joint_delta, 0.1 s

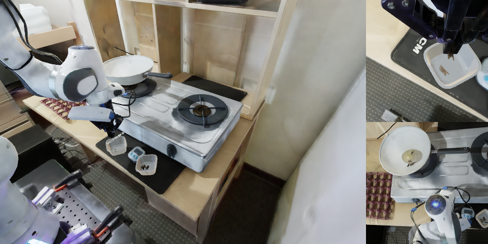R joints 41 -4 -28 -159 -5 154 -11, 367 90 95, -3 -1 -100, 47 -88 0, 7. Camera 101 -466 624, 61 44 -65, 58 -81 -1

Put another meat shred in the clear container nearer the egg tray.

R501530489479535566438499
